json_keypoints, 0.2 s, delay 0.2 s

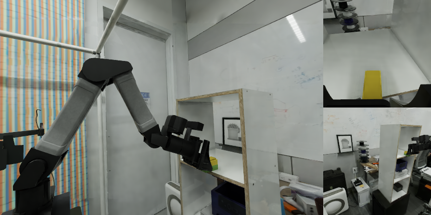R 494 -125 20, 90 -17 -39, -19 -98 -1, 52. Camera 67 -453 236, 58 81 4, 81 -58 -4
{"arm": {"points": [386.1, -104.7, 67.4, 501.2, -89.9, 20.5, 487.6, -160.5, 19.9]}}

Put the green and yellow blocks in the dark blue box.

{"arm": {"points": [384.6, -103.2, 66.1, 496.3, -105.2, 18.0, 488.7, -143.5, 17.8]}}
